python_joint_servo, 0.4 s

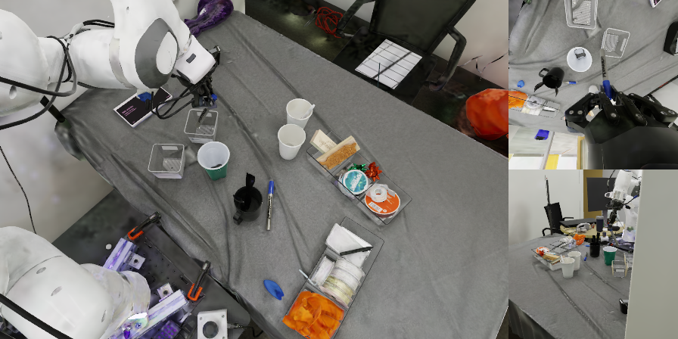R joints 8 -11 8 -140 -15 141 76, 500 119 294, 25 -11 -96, 76 64 12, 18. Camera 182 -291 894, 35 29 -89, 64 -77 0
arm.servo_j([0.145, -0.190, 0.143, -2.451, -0.255, 2.461, 1.329])
arm.gripper.move(0.018)

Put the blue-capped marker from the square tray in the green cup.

arm.servo_j([0.126, -0.333, 0.113, -2.601, -0.424, 2.520, 1.165])
arm.gripper.move(0.000)
